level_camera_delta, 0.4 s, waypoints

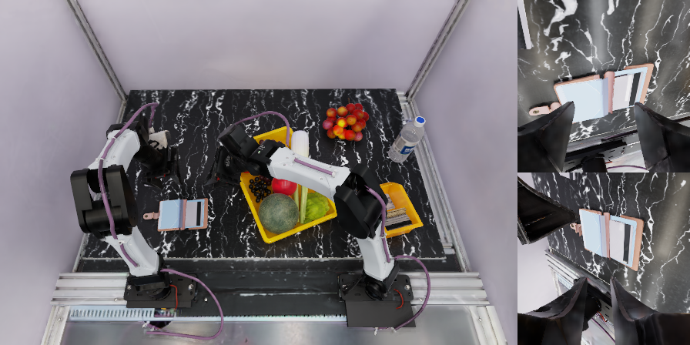R -147 816 445, -65 72 23, 75 66 1, 23. L -291 877 477, 26 96 11, 96 -27 4, 63. Camera 963, -1 86 50, 100 1 0

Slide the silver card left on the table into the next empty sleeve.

R499498500501501501501 L420529547509515531503
